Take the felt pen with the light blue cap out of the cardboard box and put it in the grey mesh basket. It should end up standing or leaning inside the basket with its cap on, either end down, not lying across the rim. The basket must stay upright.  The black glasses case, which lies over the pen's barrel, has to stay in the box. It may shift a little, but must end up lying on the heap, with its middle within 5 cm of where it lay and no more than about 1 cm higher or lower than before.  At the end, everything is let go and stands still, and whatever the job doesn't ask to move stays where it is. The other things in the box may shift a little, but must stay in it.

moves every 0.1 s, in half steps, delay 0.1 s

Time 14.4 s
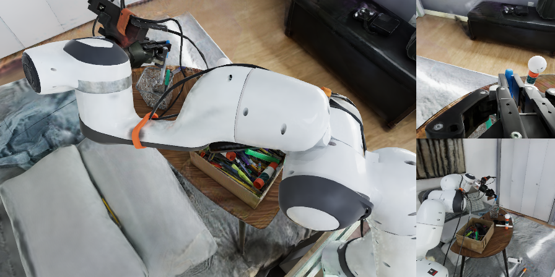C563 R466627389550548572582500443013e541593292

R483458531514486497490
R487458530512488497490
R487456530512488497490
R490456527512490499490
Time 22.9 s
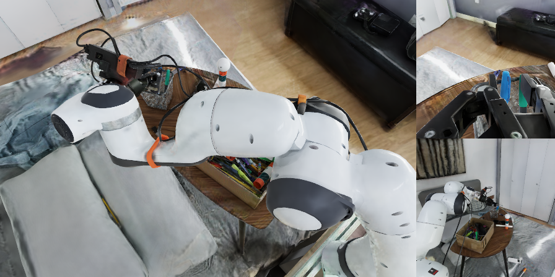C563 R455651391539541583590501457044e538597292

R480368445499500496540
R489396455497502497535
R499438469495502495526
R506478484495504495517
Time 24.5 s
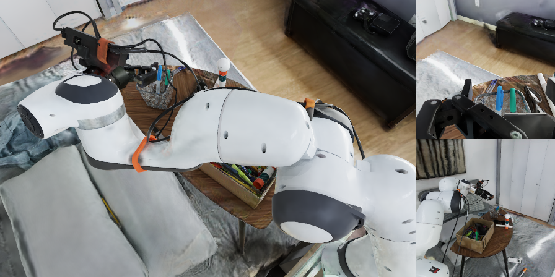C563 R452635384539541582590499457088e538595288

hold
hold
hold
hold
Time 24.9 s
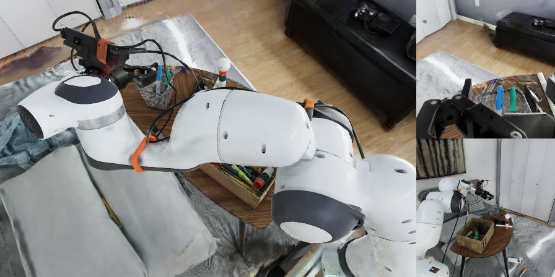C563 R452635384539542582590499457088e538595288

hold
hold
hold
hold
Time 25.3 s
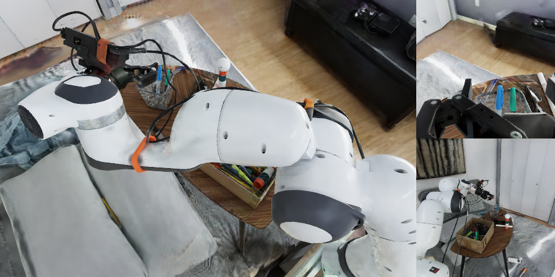C563 R452635384539542582590499457088e538595288

hold
hold
hold
hold
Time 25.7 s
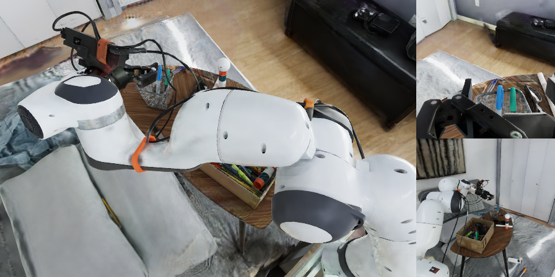C563 R452635384539542582590499457088e538595288

done
